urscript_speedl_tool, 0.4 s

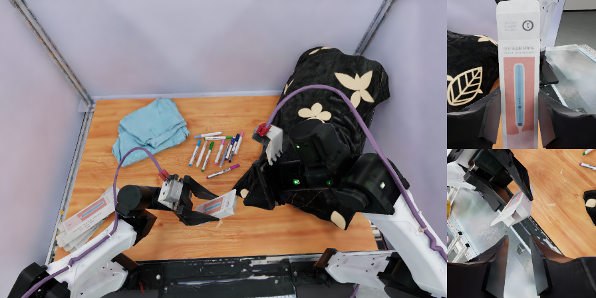R 68 532 179, -75 64 16, 54 47 70, 28. L -12 629 177, 98 -15 -14, -14 -2 -99, 48. Camera 902, 1 87 49, 100 -1 0

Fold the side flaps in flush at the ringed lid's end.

speedl(in_tool([-0.005, 0.012, 0.051, 0.12, 0.12, -0.90]), a=5) # right
rq_move(173) # right
speedl(in_tool([0.000, 0.000, 0.000, 0.00, 0.00, 0.00]), a=5) # left
rq_move(148) # left
